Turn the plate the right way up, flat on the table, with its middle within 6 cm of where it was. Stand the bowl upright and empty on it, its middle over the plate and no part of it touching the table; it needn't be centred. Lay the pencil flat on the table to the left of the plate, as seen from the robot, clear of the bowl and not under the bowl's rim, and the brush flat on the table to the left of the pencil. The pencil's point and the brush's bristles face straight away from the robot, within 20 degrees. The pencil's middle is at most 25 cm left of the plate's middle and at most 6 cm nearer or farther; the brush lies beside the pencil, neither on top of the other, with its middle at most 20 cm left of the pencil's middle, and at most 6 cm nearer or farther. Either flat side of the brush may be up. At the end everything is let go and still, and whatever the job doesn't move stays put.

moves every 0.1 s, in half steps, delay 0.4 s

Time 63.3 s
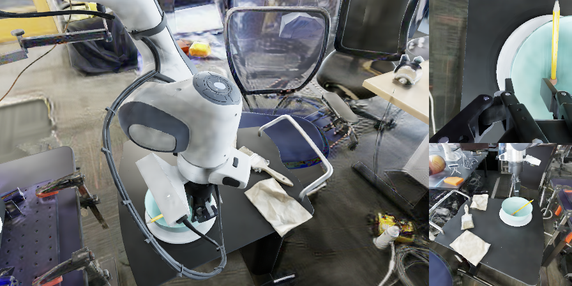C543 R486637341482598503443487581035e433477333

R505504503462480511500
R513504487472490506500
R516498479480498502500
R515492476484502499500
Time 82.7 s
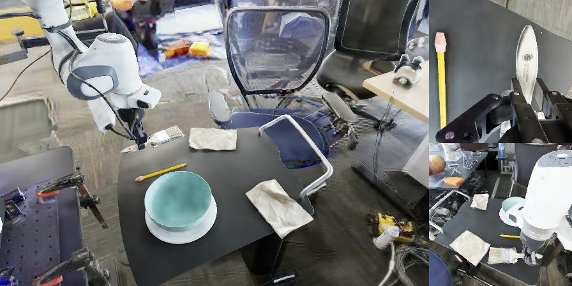C543 R440655410500600501449499586020e408490373

R507502497500512500490
R505500496500510500490
R503500492500510500490
R502500489500510500490
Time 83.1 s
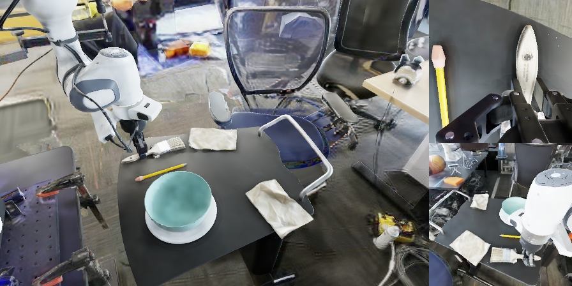C543 R440662408500600500453500588020e411496376

R502500489500508500490
R501500491
R500500493
R500498493500502500525
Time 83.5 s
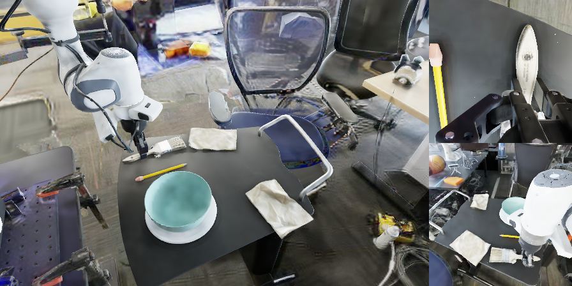C543 R441662409500600500454500589020e411496376

R500498493500502500525
R500494493500502500525
R499490494500500500517
R498464496500500500509
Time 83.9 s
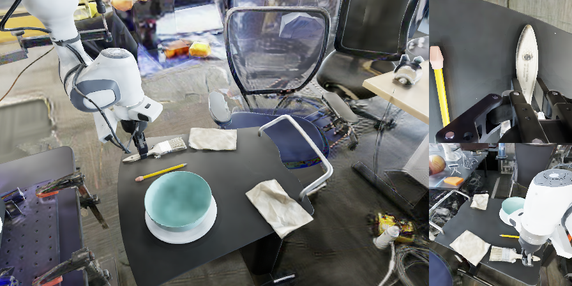C543 R441662409500600500456500590020e411496376

R498436499
R497384498500498500540
R496340495500498500540
R488320492498498503540
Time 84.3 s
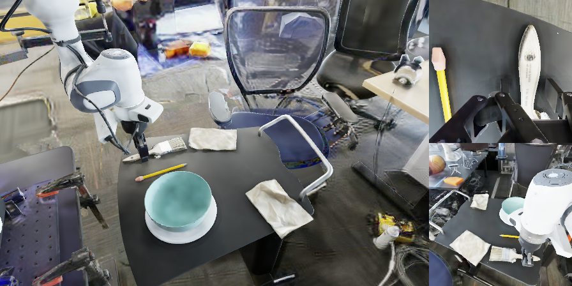C543 R441662408500600500457500590045e411496375

R478316490498498503535
R472346484497498505526
R471378479497498505517
R475424477497498505509
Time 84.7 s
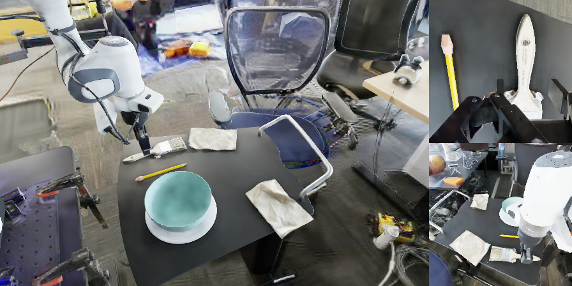C543 R444652409502600501458500591058e407488372

R480456475495498504500
R485478479495498504500
R487486482495498504500
R487488487496496502500
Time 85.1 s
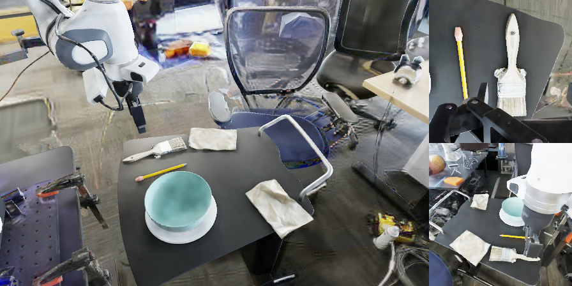C543 R443631411502600502458499591088e397474361

R490486489
R491486492
R492486495
R495490497
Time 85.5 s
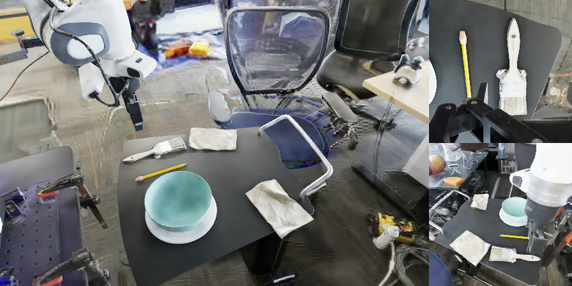C543 R442629409501600501458499591088e396471358

R498494499
hold
hold
R502504501
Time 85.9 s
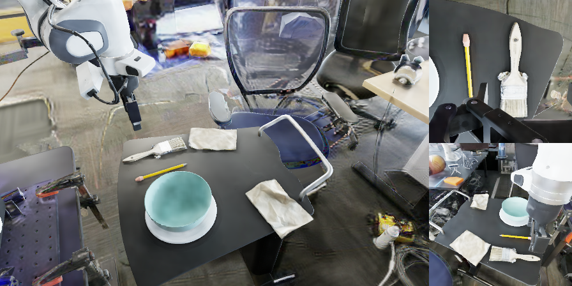C543 R441627408501600500457500590088e395471357

R502504501
R502504501
R502504501
R502504501
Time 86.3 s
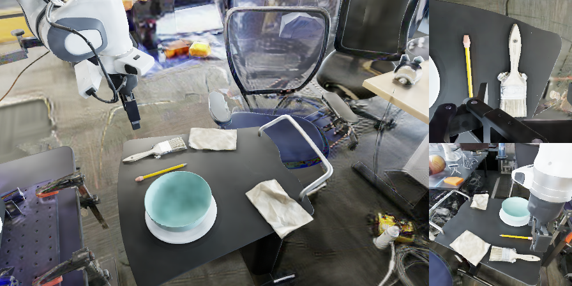C543 R441627407500600500457500590088e395470355

R502504501
R502504501
R502504501
R502504501
R502504501
R502504501
R501504503
R502502504
R502500504
R501500506
R501500506
R501500506
R502500504
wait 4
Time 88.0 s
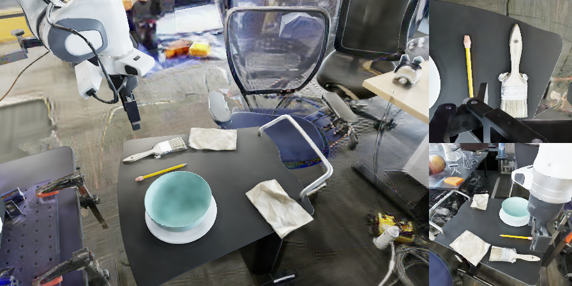C543 R441627407500600500457500590088e395470356

hold
hold
hold
hold
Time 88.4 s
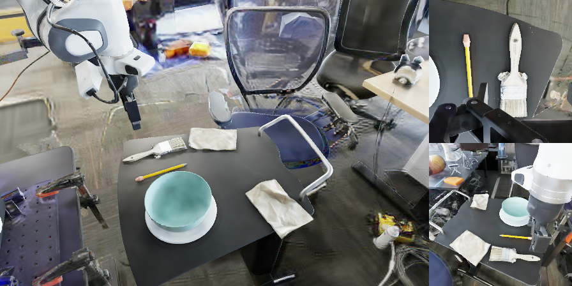C543 R441627408501600500456500590088e395470356

done
